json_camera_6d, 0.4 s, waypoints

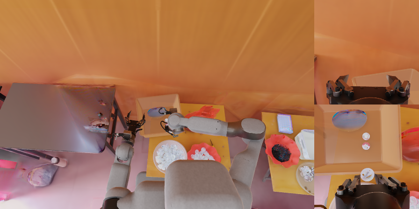R 89 176 1257, -4 30 95, 99 -9 7, 32. L -129 51 1243, 17 -73 66, 98 14 -10, 88. Camera 1403, -1 -44 -90
{"right": {"position": [0.089, 0.176, 1.257], "rotation": [-0.109, -0.949, 0.297, 0.993, -0.090, 0.075], "gripper": 0.032}, "left": {"position": [-0.129, 0.051, 1.243], "rotation": [0.016, -0.667, -0.745, 0.985, 0.140, -0.105], "gripper": 0.088}}

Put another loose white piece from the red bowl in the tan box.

{"right": {"position": [0.052, 0.102, 1.319], "rotation": [-0.003, -0.969, 0.245, 0.999, 0.009, 0.050], "gripper": 0.022}, "left": {"position": [-0.129, 0.051, 1.243], "rotation": [0.016, -0.667, -0.745, 0.985, 0.140, -0.105], "gripper": 0.088}}
